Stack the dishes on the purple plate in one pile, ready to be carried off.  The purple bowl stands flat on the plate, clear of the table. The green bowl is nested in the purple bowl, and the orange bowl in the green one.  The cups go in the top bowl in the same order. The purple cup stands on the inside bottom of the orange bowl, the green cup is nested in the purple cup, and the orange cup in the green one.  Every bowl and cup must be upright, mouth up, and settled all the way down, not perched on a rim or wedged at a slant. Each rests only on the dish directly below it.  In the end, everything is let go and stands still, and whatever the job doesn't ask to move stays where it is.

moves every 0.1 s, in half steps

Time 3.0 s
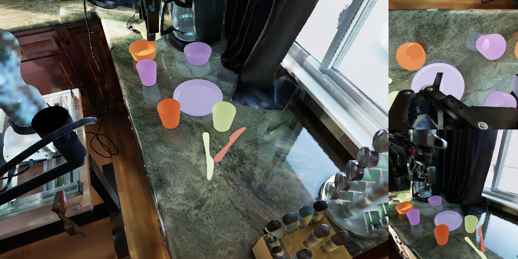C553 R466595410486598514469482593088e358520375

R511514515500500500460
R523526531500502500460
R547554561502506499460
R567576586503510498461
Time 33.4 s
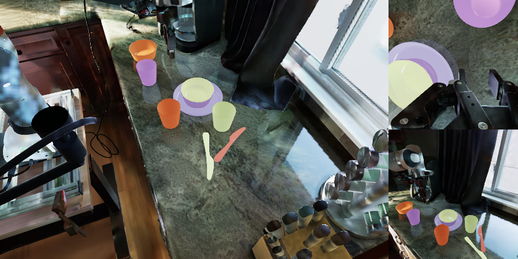C553 R475640447504596473479527594036e387523396

R355488596503490498500
R365492602503490498500
R376498609503490498500
R385502613504492500500
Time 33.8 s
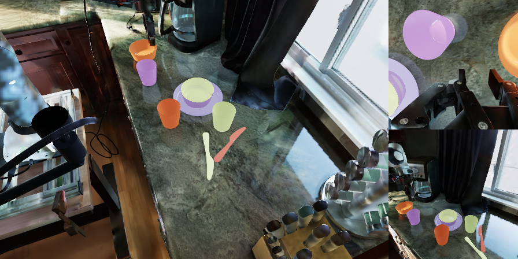C553 R456639465508596475473527593036e382522398

R399508621503492501500
R412514630503494501500
R430528634
R446540633501498502500
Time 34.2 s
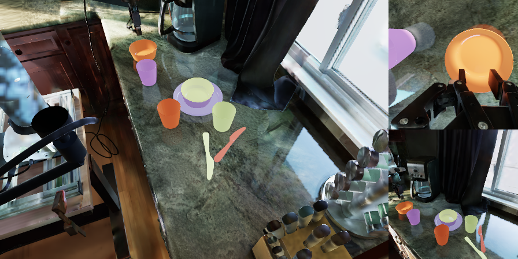C553 R443639482510597476469525592036e381523402

R468554604
R487564577
R501550546
R508530525
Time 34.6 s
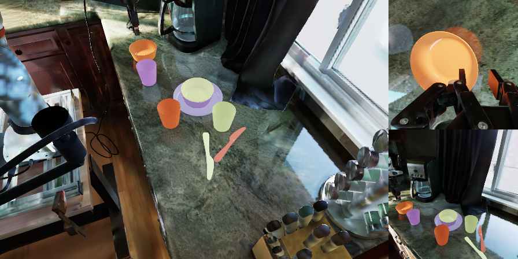C553 R438647495509597475469526591036e388528411

R509512516
R506502510
R504498507
R503500505
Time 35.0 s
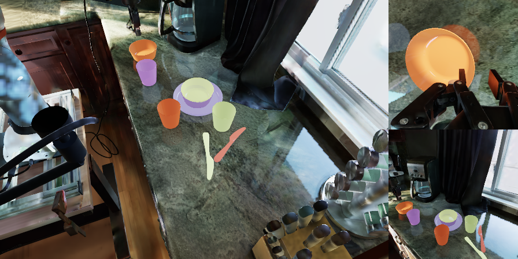C553 R438648496508597476469526591036e390529413

hold
hold
hold
hold
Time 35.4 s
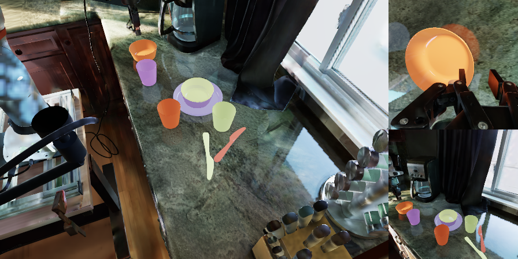C553 R438648496509597476469526591036e390529413

hold
hold
R502516496
R503530494
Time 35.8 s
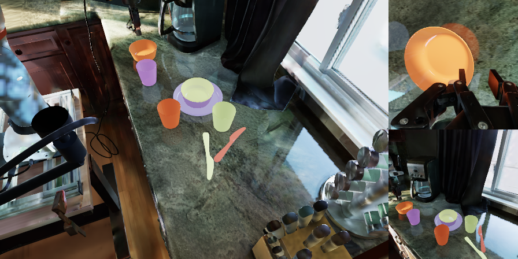C553 R439648496509597476469526592036e390529413

R503542489
R502550483
R501546481
R502540483
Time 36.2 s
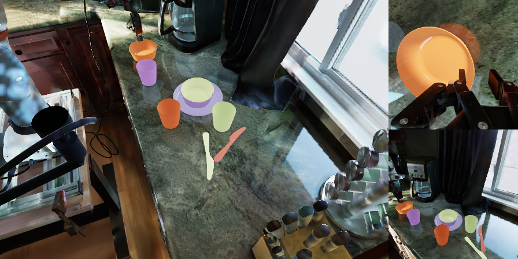C553 R439655495509597476469525592036e392531415

R499524487
R500512488
R498504489500500500465
R498500489500500500465
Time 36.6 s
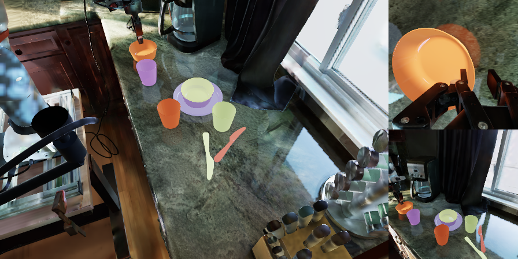C553 R440657495508597476469525592027e393531415

R498500489500500500468
R498500489500500500478
R499500491500500500489
R498498492
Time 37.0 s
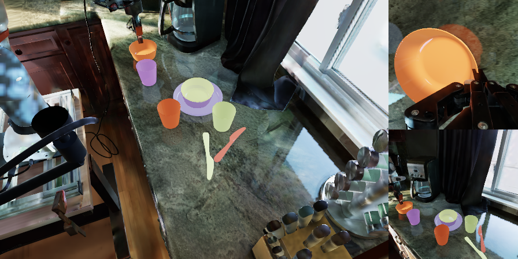C553 R440658495508597476469525592002e393531415

R496498493
R496498493
R495498496
R495498499
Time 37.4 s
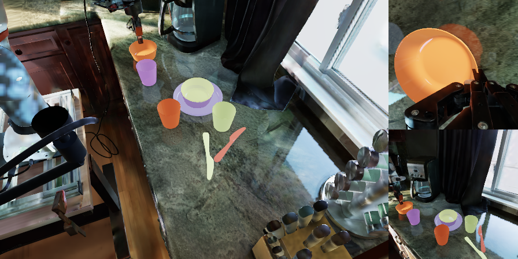C553 R440658494509597476469526592002e393531415

R496498500
hold
R498476501
R499454503
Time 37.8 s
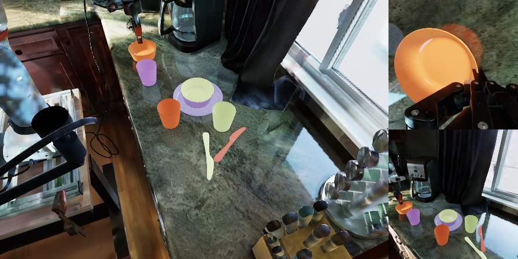C553 R439657494509597476469525592002e392530414

R504414495
R511380487
R531356461
R549344441
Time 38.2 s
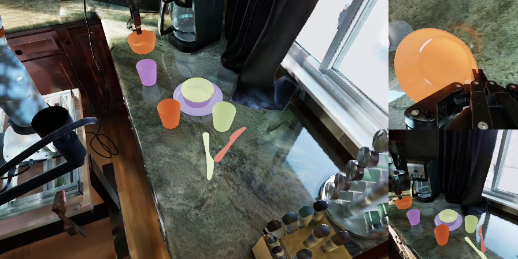C553 R442643492509597478470524592002e387527409

R572362414
R589384395
R599418380
R603446371
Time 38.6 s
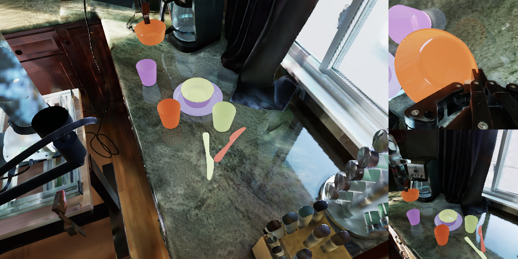C553 R456626477510597478470524592002e381523399

R601470367496498505498
R600484365496498505498
R602496369
R606504371
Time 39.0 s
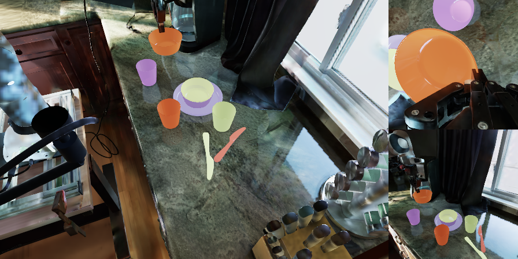C553 R472624457508597477470524592002e381522394

R608516375
R610524375
R611538380496494498498
R610550387496494498498
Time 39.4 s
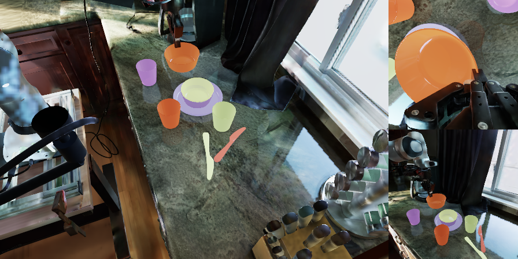C553 R487627437508597478471523593002e384522392

R592568412495494499498
R576578435496496500498
R550560466496496500498
R534538487496494500498
